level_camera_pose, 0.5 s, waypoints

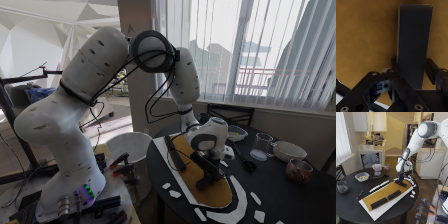R 219 601 519, 0 100 0, -54 0 84, 46. Camera 627, 0 39 92, 100 0 0
R555650380500600500446500584046

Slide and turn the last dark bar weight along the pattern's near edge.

R554649379500600500444500583000
